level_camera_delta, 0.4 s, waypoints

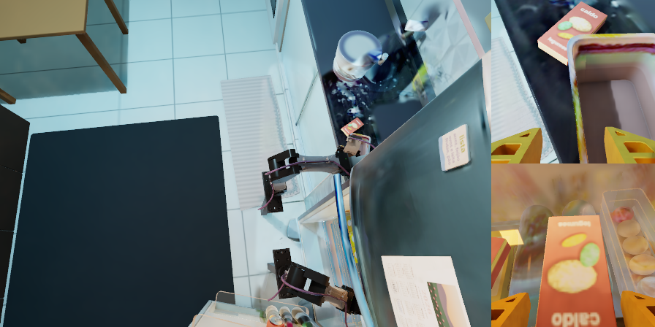R 556 1234 -173, 86 51 4, 4 2 -100, 59. L 461 1160 450, 32 62 71, 94 -11 -33, 38. Camera 1248, 0 95 31, 100 0 0

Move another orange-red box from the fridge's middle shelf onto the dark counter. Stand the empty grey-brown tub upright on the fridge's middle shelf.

R498505500499499498499 L508498501500502497499
